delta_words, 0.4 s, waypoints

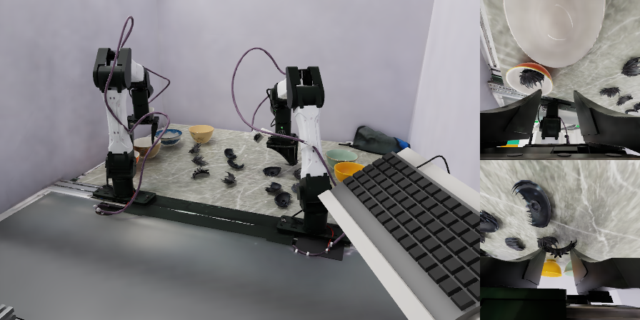R 189 534 1250, 1 100 -4, 29 4 96, 55. L -367 491 1312, -2 100 3, 99 1 11, 71. Camera 592, 0 40 92, 100 0 0

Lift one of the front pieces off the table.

R left 70 up 28 near 138 tipaway 2 cw 5 close 6 L right 144 down 19 away 105 tipaway 10 cw 18 tipright 1 close 1
